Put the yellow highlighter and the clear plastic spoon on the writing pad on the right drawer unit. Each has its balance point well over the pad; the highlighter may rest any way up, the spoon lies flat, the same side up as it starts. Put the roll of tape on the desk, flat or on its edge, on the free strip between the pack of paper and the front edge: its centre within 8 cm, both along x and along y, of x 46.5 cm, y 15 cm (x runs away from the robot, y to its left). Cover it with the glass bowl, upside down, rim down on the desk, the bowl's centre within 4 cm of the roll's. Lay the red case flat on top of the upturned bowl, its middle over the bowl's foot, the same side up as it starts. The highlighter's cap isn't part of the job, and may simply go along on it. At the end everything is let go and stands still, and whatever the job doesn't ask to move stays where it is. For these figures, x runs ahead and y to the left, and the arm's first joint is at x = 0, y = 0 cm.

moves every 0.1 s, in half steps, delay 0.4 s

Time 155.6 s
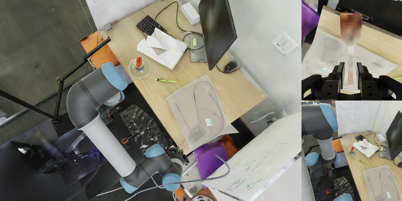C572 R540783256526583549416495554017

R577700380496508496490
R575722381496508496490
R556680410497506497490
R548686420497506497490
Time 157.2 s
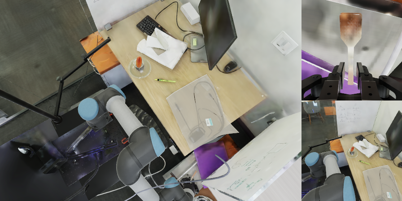C572 R565853217533585542421501561017

R499504501
hold
hold
hold
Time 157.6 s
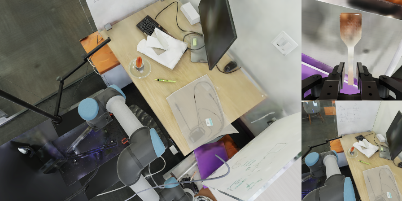C572 R565854217533585542421501561017

hold
R500504503
R500508503
R500512503
R500516503
R500516503
R501516501
R500514500
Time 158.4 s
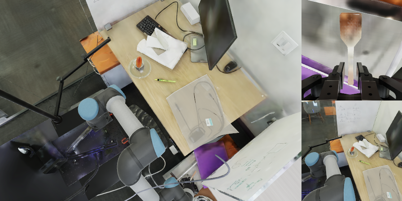C572 R565855217533585542421501561017

R500512500
R500510500
R500510500501502499490
R501508499
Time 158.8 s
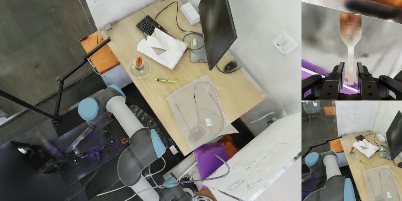C572 R565857217533585542421500561017

R501508499
R501508499
R501508499
R501508499
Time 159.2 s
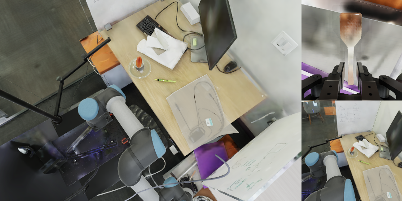C572 R565858217533585542421500561017

R501508499
R501508499
R501508499
R501508499
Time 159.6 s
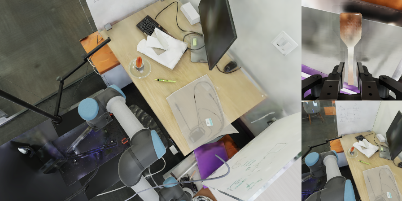C572 R565859217533584542421500562017

R501506499
R501504499
hold
hold
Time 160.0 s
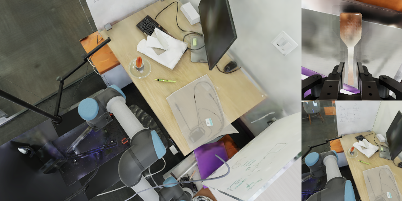C572 R565860217533584542421500562017

hold
hold
R500500500499500499514
R500500500500500500511
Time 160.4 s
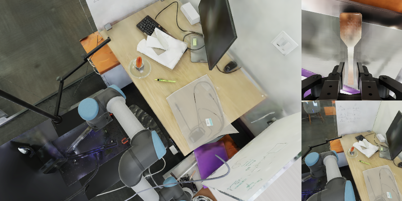C572 R565861217533584542421500562017

R499500499500500500511
R499500501500500500511
R499500501500500500510
hold
hold
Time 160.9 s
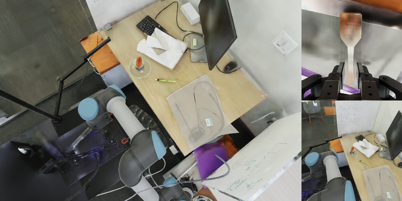C572 R565861217534584542421501562018

hold
hold
hold
hold
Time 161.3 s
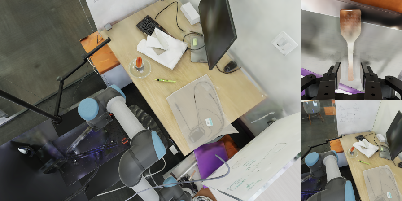C572 R565861217534584542422501562028

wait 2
R496462487
R491426476496500498500
R483390497489492497500
R477366519482486495500
R467364561477478496500
R458366596476474498500
R456374623477472499500
R464406602483478499500
R463410610484478501500
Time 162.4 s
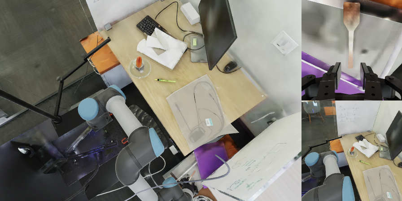C572 R563848217534586539420505559028

R462410617483478502500
R461402632480476502500
R461394643476472501500
R469416613482478501500
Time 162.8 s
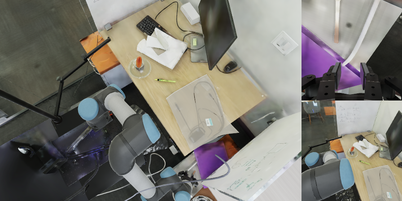C572 R558834230530589535414510550028

R470414618480476499500
R470412621479476498500
R470402632475474496500
R469394643472472493500
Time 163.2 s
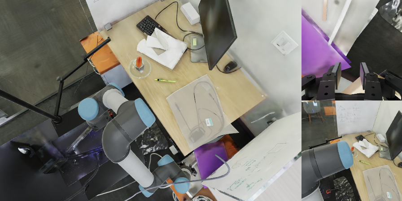C572 R554823245527592530409513540028

R476416612479478495500
R476414615476476495500
R474412619475474493500
R473402632472472490500
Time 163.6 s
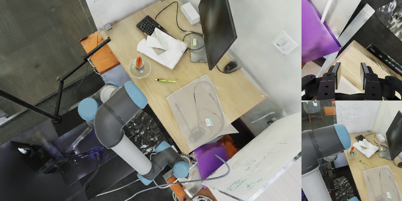C572 R550812260525594525406517530028

R469394643468470489500
R475416614475476491500
R472414616474476489500
R470412621472476485500
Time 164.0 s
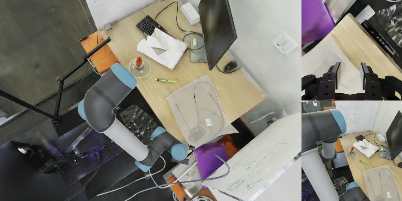C572 R547801274525595518404522518028

R467404632470472482500
R472422605475478485500
R479444574482484489500
R487468542489490494500
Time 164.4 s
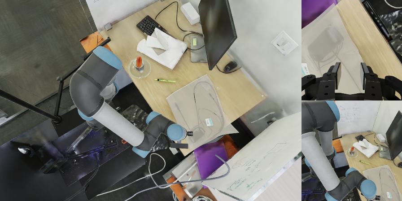C572 R544790289528596510404527505028

R494484522494496497500
R497492511
R500496506
R500500503
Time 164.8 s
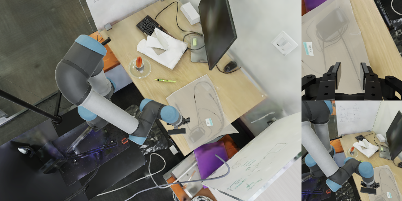C572 R541782301533594503406533494028

hold
hold
R503508509499494501500
R510524540493480501500
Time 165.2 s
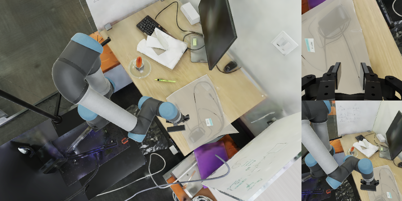C572 R541780302534594502406534493028

R518546590483460502500
R523574648473436503500
R521602707462412503500
R509624759453392503500
R501602715462412500500
